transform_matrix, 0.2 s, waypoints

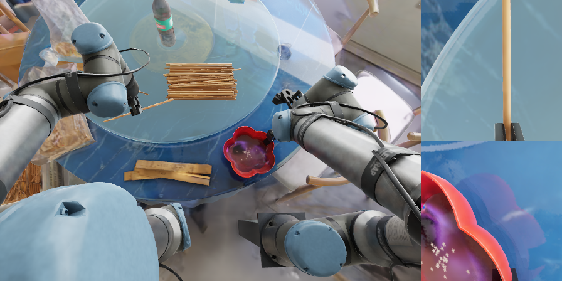R 327 -224 35, -22 42 -88, 41 -78 -47, 6. L 430 234 98, 0 0 -100, 94 34 0, 7. Camera 77 0 753, 34 -2 -94, -2 -100 1
right matrix: 0.883 0.411 -0.224 0.327 0.469 -0.778 0.418 -0.224 -0.003 -0.474 -0.880 0.035; gripper: 0.006
left matrix: -0.341 0.940 -0.005 0.430 0.940 0.341 0.000 0.234 0.001 -0.005 -1.000 0.098; gripper: 0.007

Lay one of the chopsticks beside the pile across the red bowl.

right matrix: 0.883 0.411 -0.225 0.327 0.469 -0.778 0.418 -0.224 -0.003 -0.475 -0.880 0.035; gripper: 0.000
left matrix: -0.342 0.940 -0.005 0.430 0.940 0.342 -0.001 0.234 0.001 -0.005 -1.000 0.098; gripper: 0.000
